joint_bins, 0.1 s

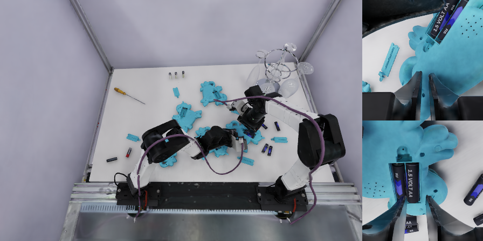R joints 18 97 65 -48 -3 -34, 290 -213 55, 12 12 -99, 80 -60 2, 21. L joints -60 120 51 53 3 47, 283 -134 46, 45 -84 -30, -71 -14 -69, 8. Camera -152 50 934, 48 8 -87, 4 -100 -6

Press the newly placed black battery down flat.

128 129 128 128 128 128 12 128 128 128 128 129 128 26
